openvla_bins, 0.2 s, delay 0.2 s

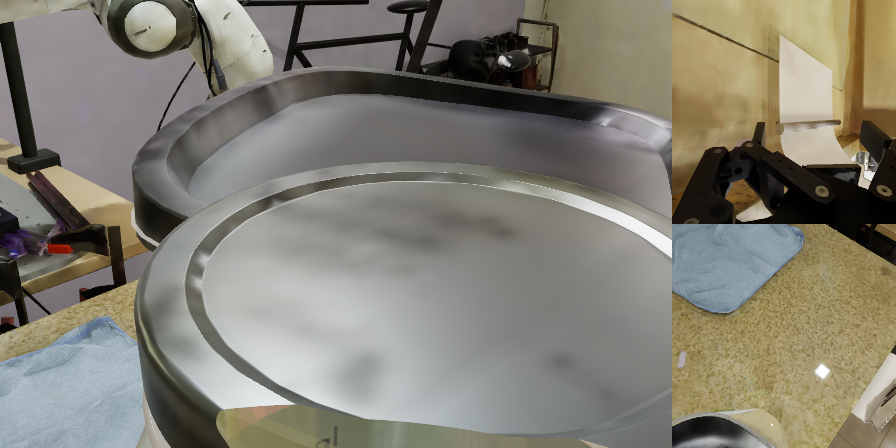R 40 144 1161, 17 70 -69, 98 -2 21, 88. Camera 530, 0 -91 -42

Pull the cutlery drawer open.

136 129 129 129 128 128 255
